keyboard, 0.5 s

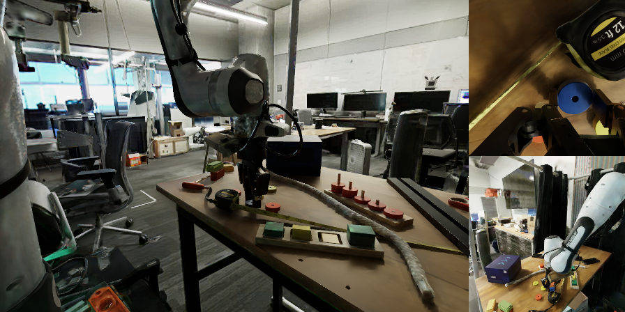R 42 245 586, 0 100 0, -36 0 93, 36. Camera 259, 0 21 98, 100 2 0

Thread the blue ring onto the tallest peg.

> d5 r18 w1 q2 x36
